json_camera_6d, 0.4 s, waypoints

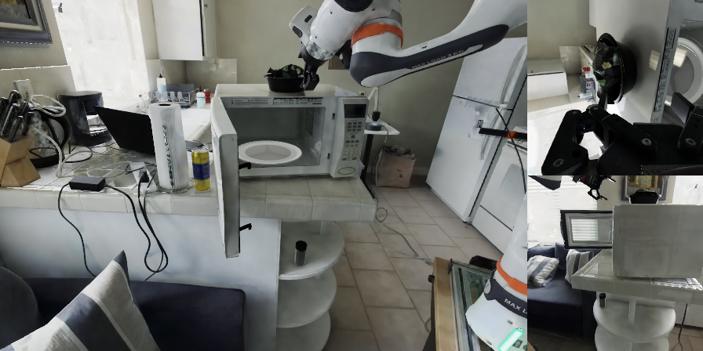R 118 -317 843, -15 5 99, 6 100 -4, 87. Camera 440, 2 -91 -41
{"arm": {"position": [0.118, -0.317, 0.843], "rotation": [0.987, -0.053, 0.152, 0.061, 0.997, -0.044], "gripper": 0.087}}

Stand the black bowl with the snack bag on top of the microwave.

{"arm": {"position": [0.115, -0.318, 0.845], "rotation": [0.987, -0.055, 0.154, 0.062, 0.997, -0.043], "gripper": 0.087}}
